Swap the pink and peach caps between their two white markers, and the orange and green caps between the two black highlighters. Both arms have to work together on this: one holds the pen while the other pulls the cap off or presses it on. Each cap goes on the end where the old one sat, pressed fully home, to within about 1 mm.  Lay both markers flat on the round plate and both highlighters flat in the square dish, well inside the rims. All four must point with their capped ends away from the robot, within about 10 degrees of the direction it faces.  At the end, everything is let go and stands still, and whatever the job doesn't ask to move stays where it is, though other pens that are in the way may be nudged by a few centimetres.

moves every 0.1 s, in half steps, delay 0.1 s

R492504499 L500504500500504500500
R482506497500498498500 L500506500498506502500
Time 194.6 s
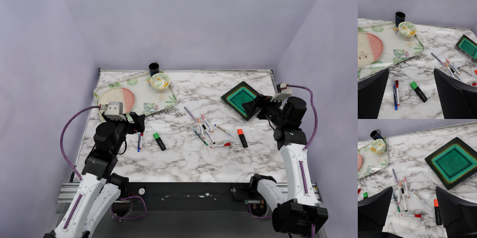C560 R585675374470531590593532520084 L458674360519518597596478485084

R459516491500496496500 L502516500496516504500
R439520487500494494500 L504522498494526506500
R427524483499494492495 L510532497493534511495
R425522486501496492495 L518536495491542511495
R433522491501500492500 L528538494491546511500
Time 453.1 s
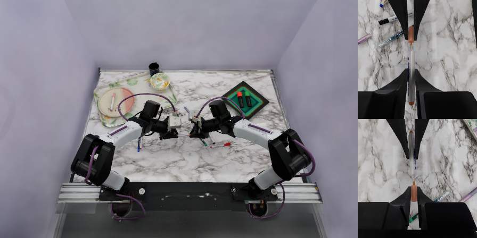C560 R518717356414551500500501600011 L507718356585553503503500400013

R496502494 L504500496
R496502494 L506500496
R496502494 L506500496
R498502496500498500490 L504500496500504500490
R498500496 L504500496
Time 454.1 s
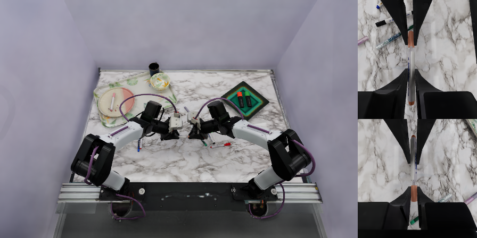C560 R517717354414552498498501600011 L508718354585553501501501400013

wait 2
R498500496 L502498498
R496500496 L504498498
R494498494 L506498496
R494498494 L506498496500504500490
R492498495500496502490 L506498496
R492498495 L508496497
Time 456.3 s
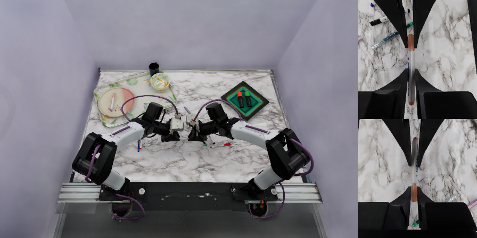C560 R516719352415552495496502600011 L509720352584554499499499400013

R490480503504496506490 L508480503504504496490
R494480502502498504490 L504480504504502496490
R494480502504498504490 L504480504
R494480502504498504490 L506480504
R494480502504498504490 L506480504
R494480504504498504490 L506480504
R494480504502498504490 L506480504
R494482504 L506482504
R496482504 L506482504
R496484504504498506490 L504484504504502496490
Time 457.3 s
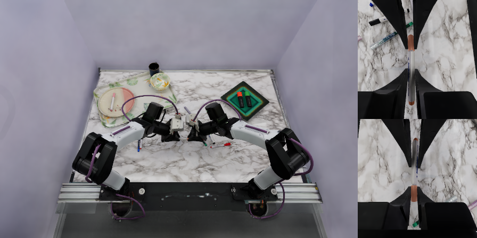C560 R516719352415553495496502600011 L509720352584554498499498400013

R496486502504498506490 L504486504
R496488502 L504488504
R496492502 L504492504
R496494502 L504494504
R496496502 L504496504
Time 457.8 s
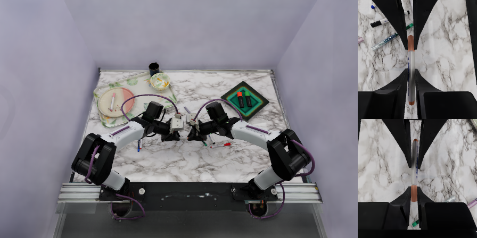C560 R516717352415552496496501600011 L509719352584553498499499400013

R496496502 L504496504
L502498502
L502498502
L502498502
L502498502
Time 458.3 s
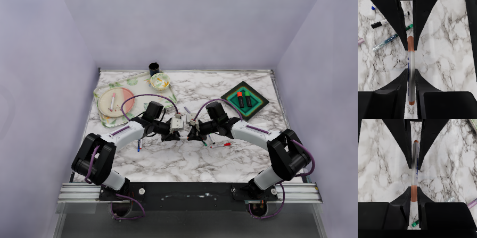C560 R515717352414551495495501600011 L510719353585553498498500400013

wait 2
R498500500500500500524
R498500500500500500524
R498500500500500500521
R511514507497506492500 L486520497495494510490
R517520511497510488500 L475536492489490517490
R517522509497510488500 L475536492489490517490
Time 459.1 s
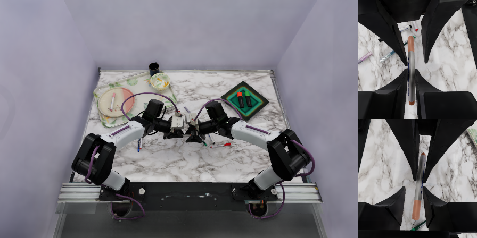C560 R513714351412546492490499600034 L513713354589546497494506400013

R517522509497510488500 L475536492489490517490
R517520507495508488500 L477534494489490517490
R514518503495506490500 L481528493491492515490
R514512499496504494500 L482518495493494511490
R516508501 L482510497496496506490
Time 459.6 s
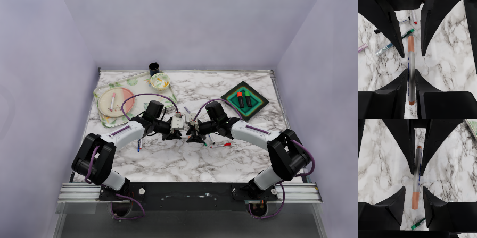C560 R514716352414550494493500600034 L511717353586552498497501400013

R528502504498504500500 L478496502
R540500503500506500500 L472484506500498500490
R556494504500512502500 L459474517502492498490
R566488501500518504500 L450466528504486496490
R572484503498528506500 L443464542504476494490
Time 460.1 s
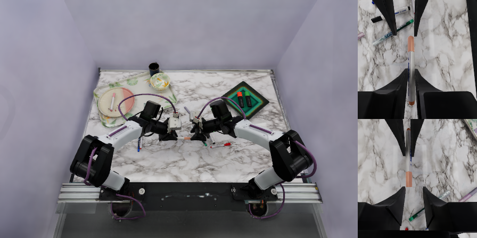C560 R520716355414551500500500600034 L505718353583555500501498400013

R573484507496536506500 L438464551504470494490
R567486509496542506505 L434474557502466494490
R561484515496544506505 L432484559500462496490
R545488515498538506500 L445492548498466496490
R544486519499538508500 L446494550500464496490
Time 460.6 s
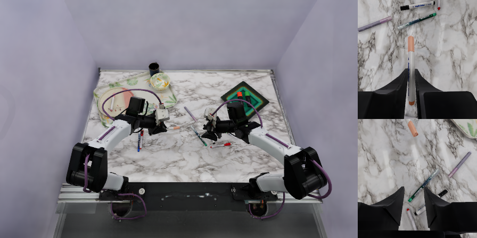C560 R535711359416549523525498597038 L490714364581555520524500403013

R546488521499542508500 L442492558502462496490
R543490517499538508500 L448488558504466496490
R546486521501540508500 L441486565506462496490
R548486523501542508500 L439488567506462498490
R544490521501536508500 L444490560506466498490
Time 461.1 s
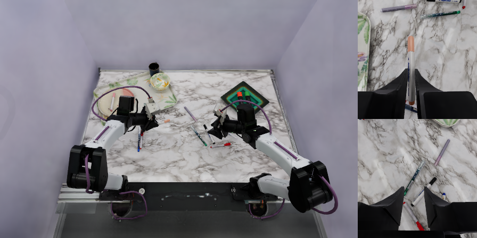C560 R543708362421548540544499590038 L480714371576555535543499410013

R548490521501540508505 L437490567506462498490
R550488522503542508505 L435490569506460498490
R544492519503538508500 L443492564506464496490
R548488523503540508500 L437494569506462496490
R550488526503542508500 L433496573506460496490
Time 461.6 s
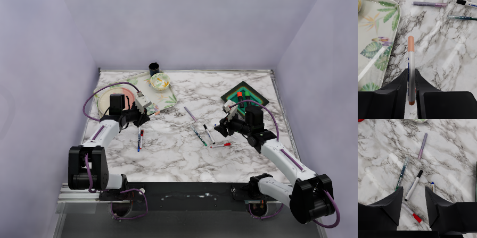C560 R552705366432546557564498577042 L468714380566555551562500421013

R546492523503538508500 L439494569506464498490
R550490522503540508500 L433490573506460498490
R554490522505544508500 L430484579508458497490
R548490521505540508500 L436480577510462497490
R550490522505542508506 L428476584512460499490
